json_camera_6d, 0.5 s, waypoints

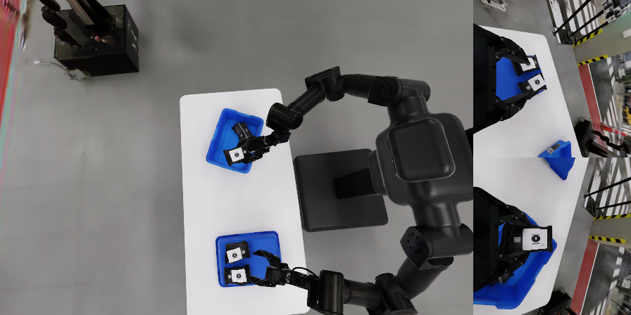R 20 -16 1165, -64 28 71, -32 -94 7, 64. L 65 450 999, -71 8 70, 22 -92 33, 81. Camera 1282, 0 -23 -97
{"right": {"position": [0.020, -0.016, 1.165], "rotation": [-0.693, 0.184, -0.697, -0.324, -0.943, 0.073], "gripper": 0.064}, "left": {"position": [0.065, 0.450, 0.999], "rotation": [-0.672, -0.390, -0.630, 0.222, -0.917, 0.330], "gripper": 0.081}}

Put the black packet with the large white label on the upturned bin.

{"right": {"position": [0.050, 0.048, 1.119], "rotation": [-0.297, 0.549, -0.781, -0.714, -0.671, -0.199], "gripper": 0.044}, "left": {"position": [0.095, 0.346, 1.003], "rotation": [-0.345, -0.775, -0.530, 0.630, -0.610, 0.481], "gripper": 0.088}}
